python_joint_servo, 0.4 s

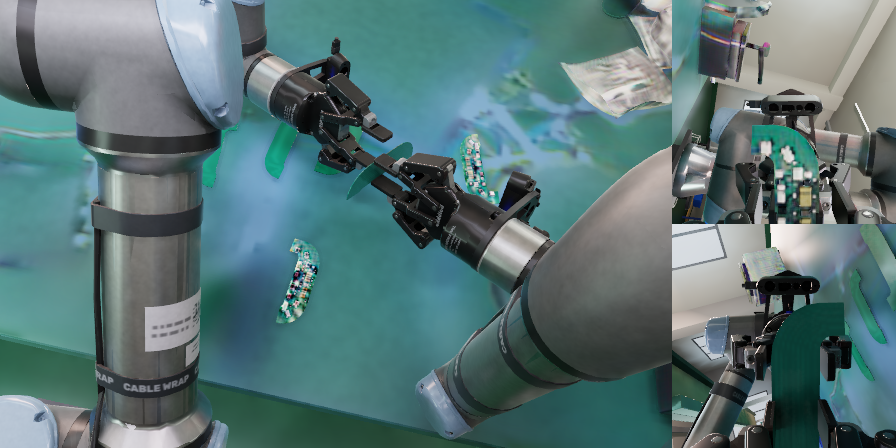R joints -48 -122 -146 77 107 101, 414 -2 192, 50 85 -18, -31 -2 -95, 32. L joints -84 -134 -85 -157 38 87, 454 8 179, -49 -85 17, 31 1 95, 51. Camera -2 3 861, 44 5 -89, 20 -98 4
right.servo_j([-0.830, -2.121, -2.552, 1.337, 1.863, 1.765])
right.gripper.move(0.032)
left.servo_j([-1.459, -2.343, -1.477, -2.737, 0.660, 1.517])
left.gripper.move(0.051)

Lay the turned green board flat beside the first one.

right.gripper.move(0.018)
left.servo_j([-1.478, -2.331, -1.490, -2.738, 0.642, 1.526])
left.gripper.move(0.033)
